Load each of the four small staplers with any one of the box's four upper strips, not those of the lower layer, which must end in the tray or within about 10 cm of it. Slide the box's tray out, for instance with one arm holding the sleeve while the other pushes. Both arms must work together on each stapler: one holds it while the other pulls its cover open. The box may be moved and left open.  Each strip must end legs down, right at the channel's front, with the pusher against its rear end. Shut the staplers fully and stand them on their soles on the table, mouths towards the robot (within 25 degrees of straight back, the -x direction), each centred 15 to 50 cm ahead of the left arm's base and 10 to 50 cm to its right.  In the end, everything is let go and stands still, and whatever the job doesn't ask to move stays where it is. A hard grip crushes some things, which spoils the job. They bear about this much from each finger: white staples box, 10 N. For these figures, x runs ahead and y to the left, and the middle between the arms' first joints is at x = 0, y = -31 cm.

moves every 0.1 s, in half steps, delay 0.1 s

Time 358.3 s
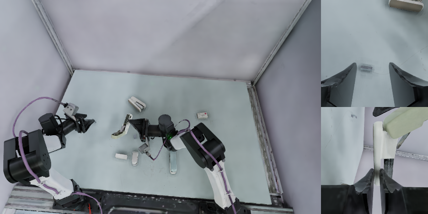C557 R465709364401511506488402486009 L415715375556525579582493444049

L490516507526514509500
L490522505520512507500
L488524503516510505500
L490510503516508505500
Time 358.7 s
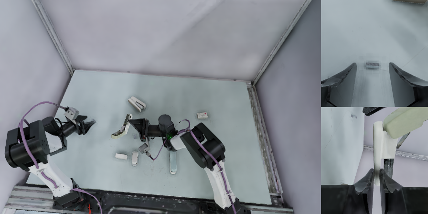C557 R465709364401511506488402486009 L413722376559522578580498440049

L492502504514508503500
L494498504512506503500
L496502502510506501500
L496506500508504502500
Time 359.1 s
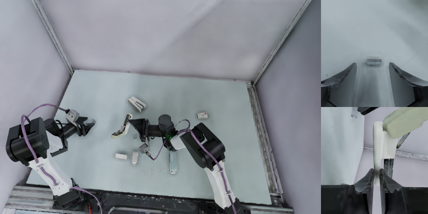C557 R465709364401511506488402486009 L413725376560520578579500439049

L496508498506504500500
L496508498
L496504498506504500500
L496498498506504500500
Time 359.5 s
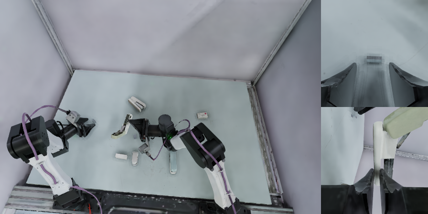C557 R465709364401511506488402486009 L413728376560520578579499439049

L496494500506504500500
L496490500506504500500
L496490500506504500500
L498490498506504500500
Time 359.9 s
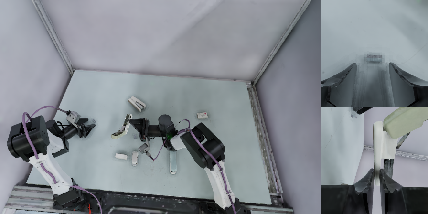C557 R465709364401511506488402486009 L412728376560520578579499439049

L498492500506504500500
L500494500
hold
hold
